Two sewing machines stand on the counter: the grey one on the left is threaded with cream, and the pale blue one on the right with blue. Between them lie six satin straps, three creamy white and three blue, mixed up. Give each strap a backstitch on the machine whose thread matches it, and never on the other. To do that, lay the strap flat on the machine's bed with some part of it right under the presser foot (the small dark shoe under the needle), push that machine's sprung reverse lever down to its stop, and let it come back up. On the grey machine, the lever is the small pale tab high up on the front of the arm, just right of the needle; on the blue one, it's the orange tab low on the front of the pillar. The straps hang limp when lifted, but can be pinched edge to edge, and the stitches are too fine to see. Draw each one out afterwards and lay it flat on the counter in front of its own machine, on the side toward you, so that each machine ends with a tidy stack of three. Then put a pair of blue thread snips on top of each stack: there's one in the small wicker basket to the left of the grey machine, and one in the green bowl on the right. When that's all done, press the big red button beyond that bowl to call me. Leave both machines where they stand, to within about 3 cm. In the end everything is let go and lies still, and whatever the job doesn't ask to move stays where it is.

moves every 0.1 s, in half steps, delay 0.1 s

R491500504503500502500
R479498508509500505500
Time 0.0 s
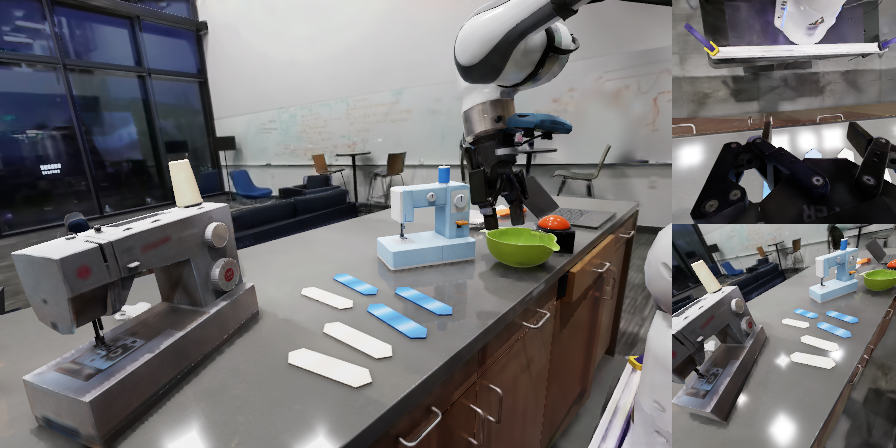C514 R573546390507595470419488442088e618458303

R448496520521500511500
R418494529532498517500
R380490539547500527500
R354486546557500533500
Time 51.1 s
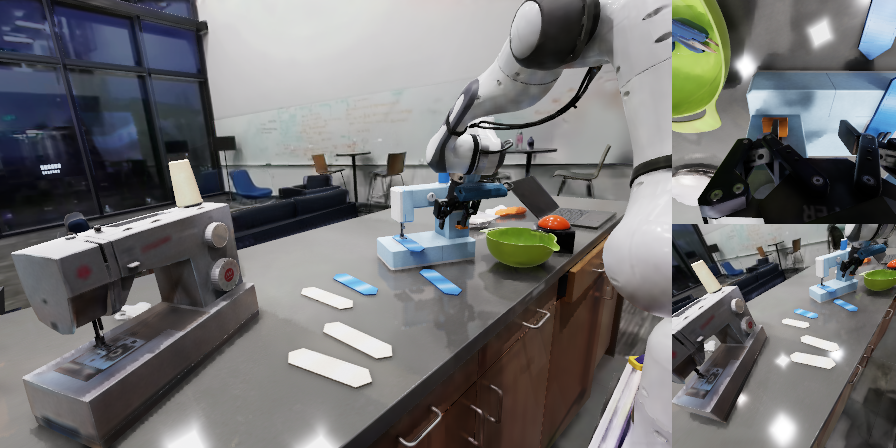C514 R587576502493595532402499481072e590468373

R501514503
R502512501
R501512498
R503512495
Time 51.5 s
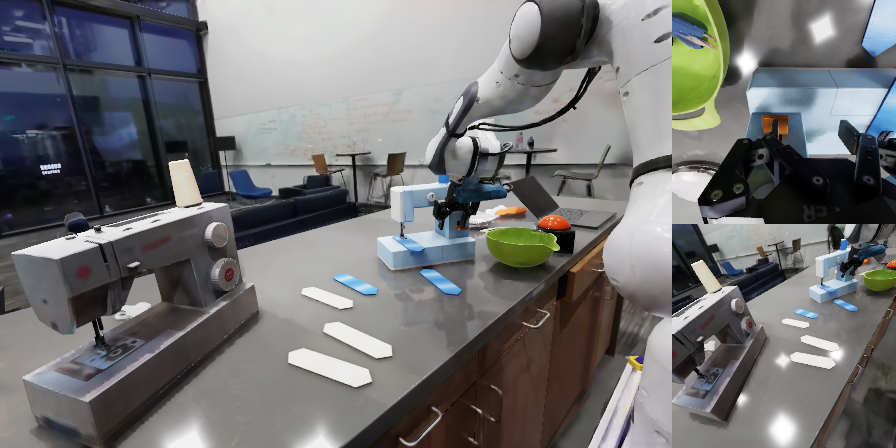C514 R587576503493594534402500481072e590468374

R501512494
R501512494
R501512494
R501512494
R501512494
R501512494
R503500492
R504488490497502498500
R503466488494502499500
R503442483492502497500
R486434477489502498500
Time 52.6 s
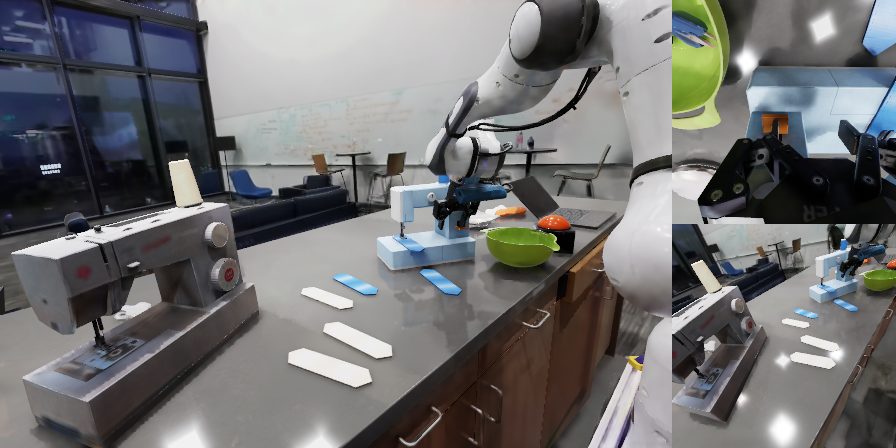C514 R587576503493594534402500481072e590468373

R471432470488502497500
R434454462486502496500
R404472457485504493500
R379496460484504492507
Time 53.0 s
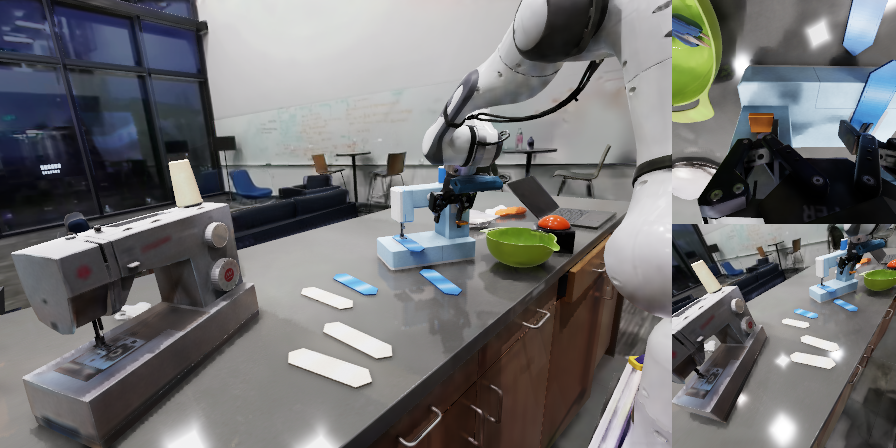C514 R581570501492595530402498480072e589466371

R366512466484504492507
R384516475484504492507
R408520490486506492500
R448526508491506492500
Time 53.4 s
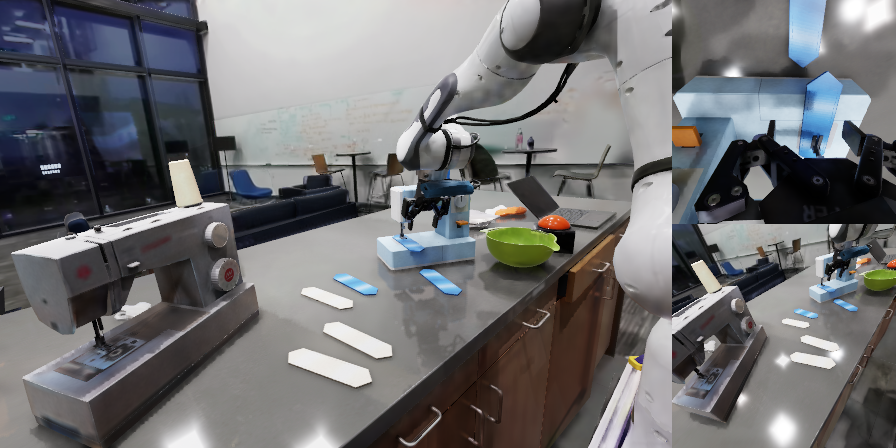C514 R560574494492597523402497479079e584467371

R478532520494506491500
R501532522496506491500
R508530521498506492500
R509518520500506493500
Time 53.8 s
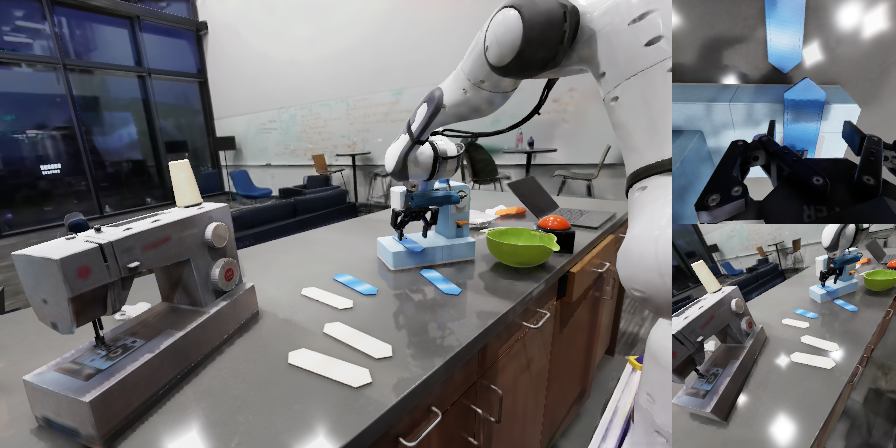C514 R554582494493598519402497479079e580471375

R507508519503506495500
R507498519503506495500
R507494516503504495500
R507486516503504495500
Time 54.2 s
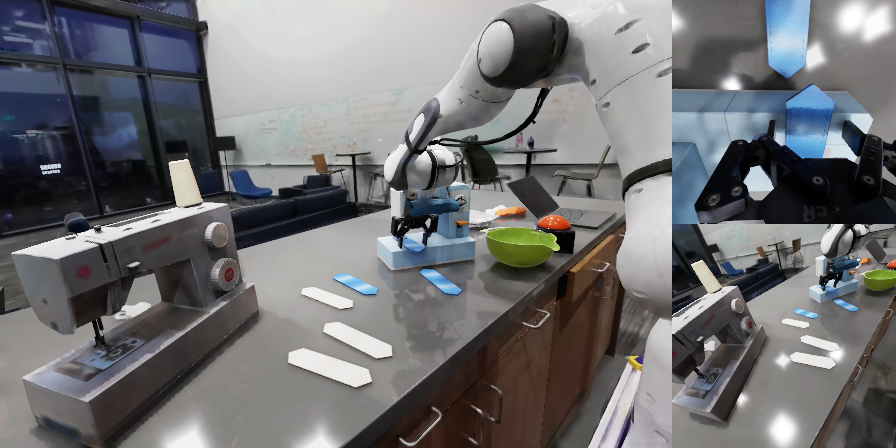C514 R554588495494598519402498480079e579473377

R505484515503504495500
R505484515503504495500
R505484515503504495500
R505484515503504495500
R505484515503504495500
R506484513503504495500
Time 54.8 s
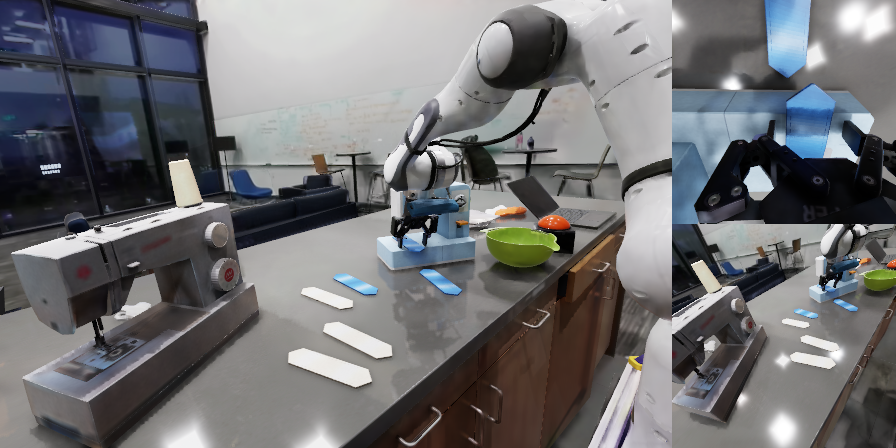C514 R554588495494598519402498480079e579473378

R506486509
R505490503
R503494499
R502498497
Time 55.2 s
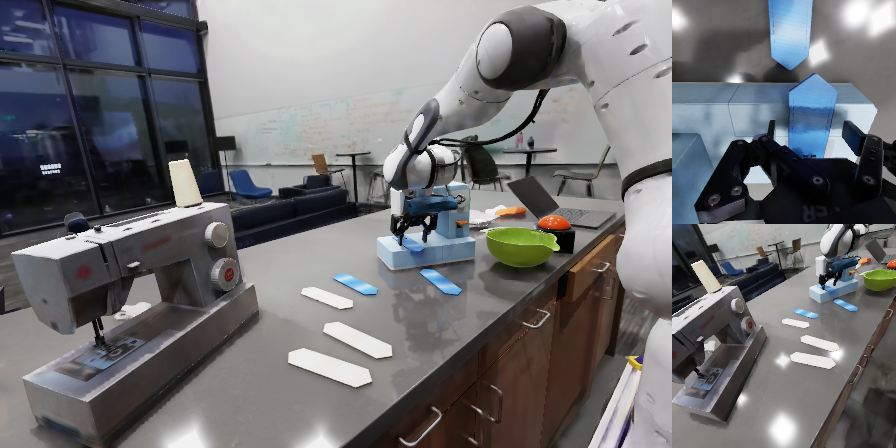C514 R555586497496598521402500482079e579474378

R500500496
R500500496
R501500494
R501500494
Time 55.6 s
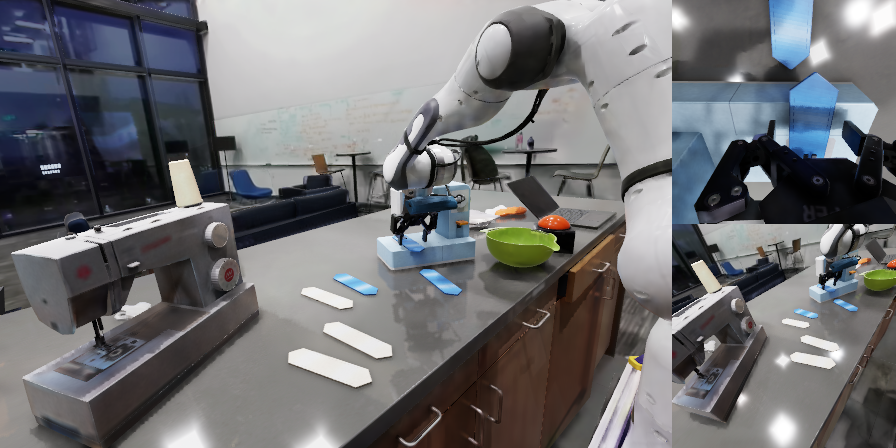C514 R555586497496598521402500482079e579474378

R501500494
R500500496
R500500496
hold
hold
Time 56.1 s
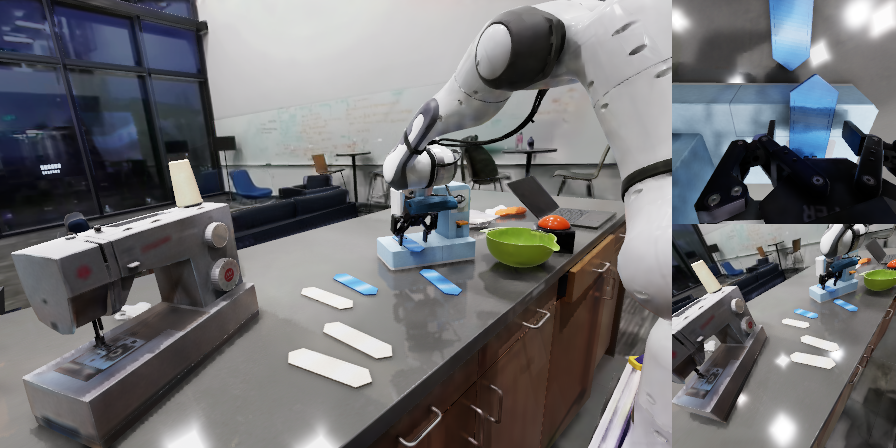C514 R555586497497598520402500482079e579474378

hold
R499502497
R499508497
R499508497500500500460
R499508497500500500460
R499508497500500500460
R501508498500500500460
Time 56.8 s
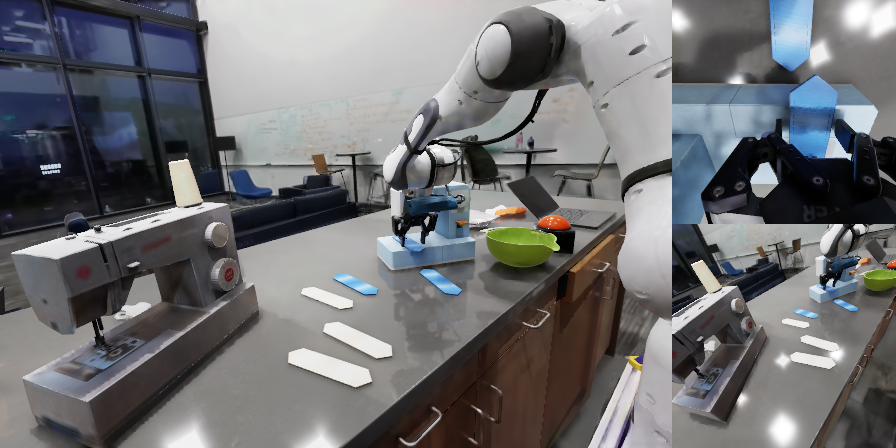C514 R555586497497598520402500482060e579474378

R501506498502500501460
R501506498502500501460
R503500492502500501460
R502492485502500501460
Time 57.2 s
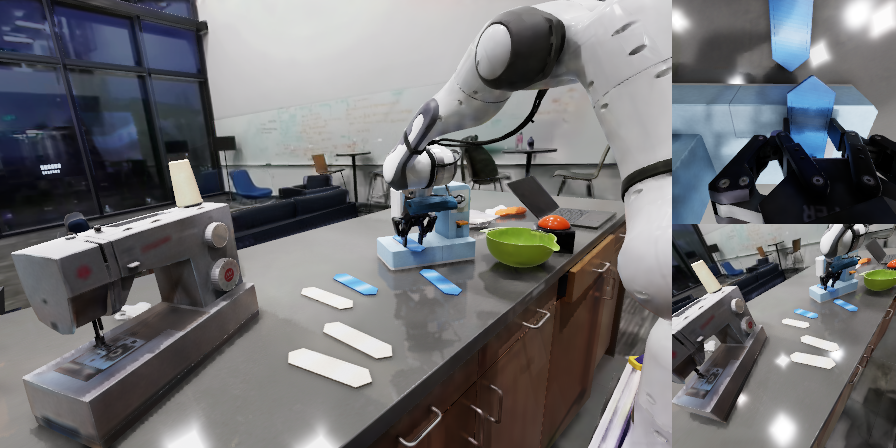C514 R555586497497598520402500482049e579473378

R507486462
R512480439
R518472406
R525464379
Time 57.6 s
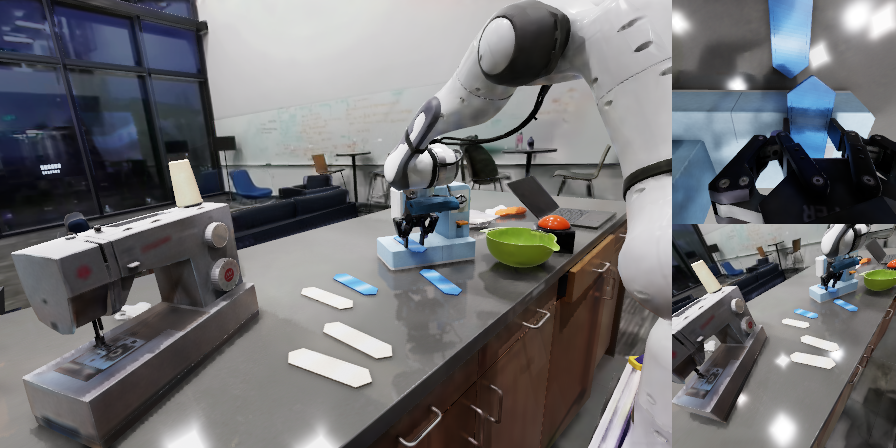C514 R556586493497598519402500482049e580471375

R537448368
R546436364
R551428372
R552428382
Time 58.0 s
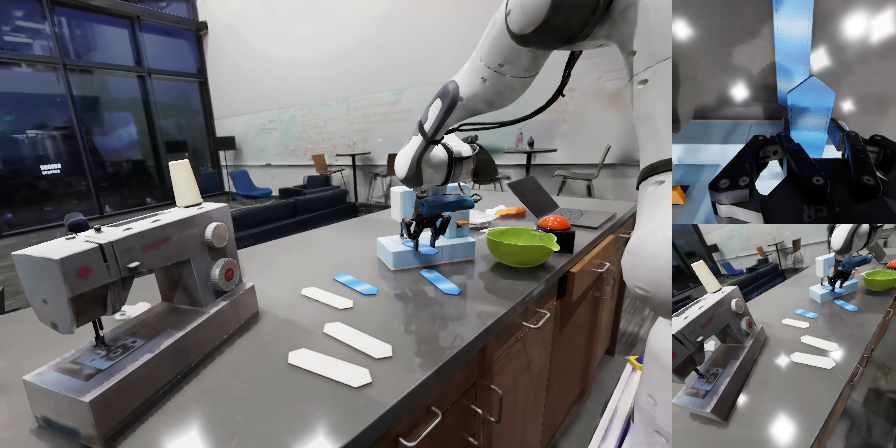C514 R561582477497598518402501482049e584463364

R540452405505500503490
R529476426
R518518445
R511552460
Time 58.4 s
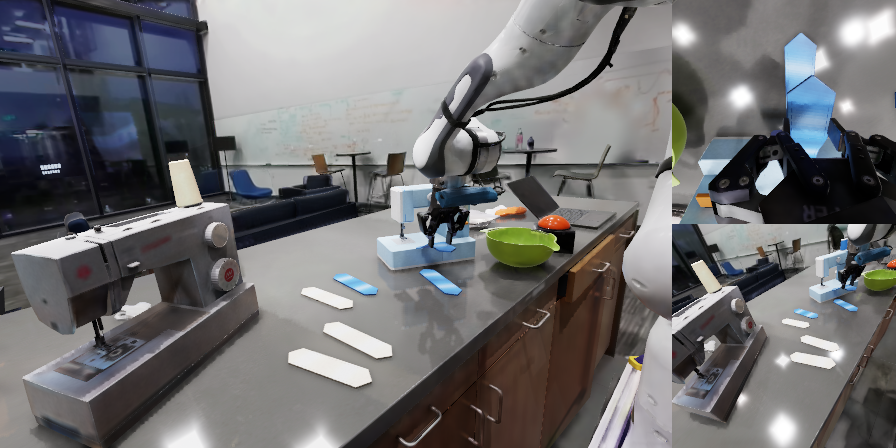C514 R567577464497598518402500482049e590456351

R508574465
R505582465
R502582478
R499580490
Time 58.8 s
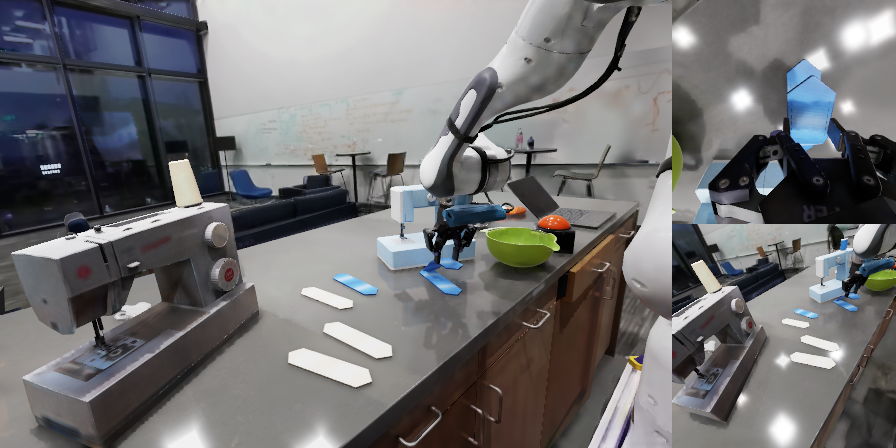C514 R569587457497598518402500482049e590456351

R496568502505500503490
R494558510505498503490
R492544514505498503490
R491532515505498503490
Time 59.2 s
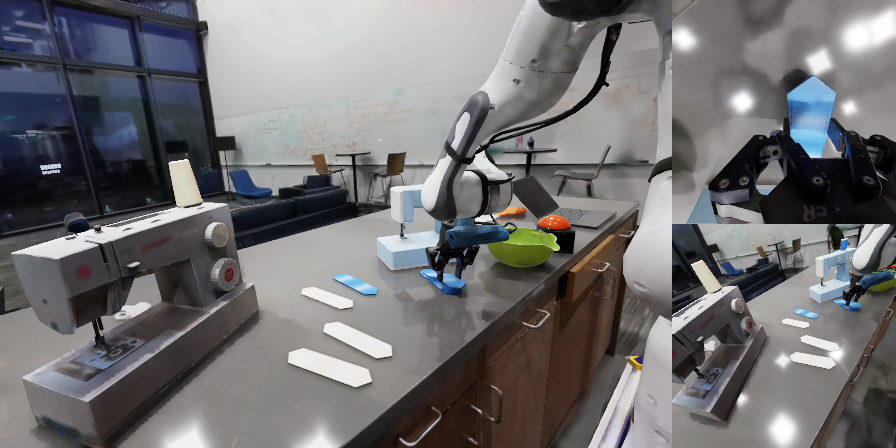C514 R570598454498598518401501483049e587459357

R491518515505498503490
R491506515505496503490
R489498517507496504490
R491494518507496504490
